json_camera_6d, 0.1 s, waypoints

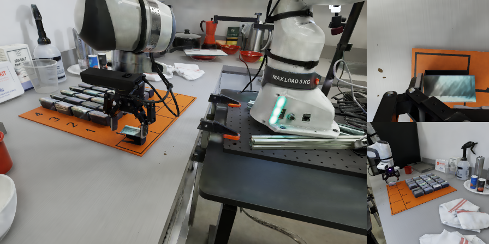R -149 32 570, -11 94 33, -93 -21 30, 88. Camera 350, 5 -87 -50
{"arm": {"position": [-0.149, 0.032, 0.570], "rotation": [-0.347, 0.272, -0.897, -0.932, -0.207, 0.298], "gripper": 0.088}}

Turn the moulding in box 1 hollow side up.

{"arm": {"position": [-0.145, 0.029, 0.572], "rotation": [-0.379, 0.433, -0.818, -0.923, -0.234, 0.304], "gripper": 0.088}}
